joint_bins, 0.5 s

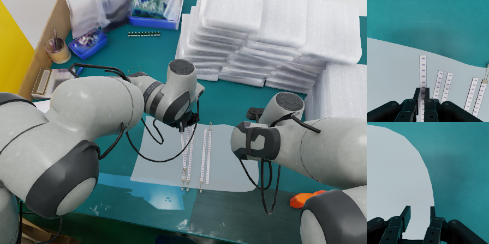R joints 33 14 -21 -141 13 153 -2, 470 -246 56, 0 0 -100, 4 -100 0, 34. L joints -39 31 9 -110 -7 140 -39, 539 34 56, 0 0 -100, 23 -97 0, 10. Camera 73 -45 954, 48 7 -87, 15 -99 0

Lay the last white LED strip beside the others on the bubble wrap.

124 125 126 124 127 130 123 99 127 124 123 121 134 130 141 0
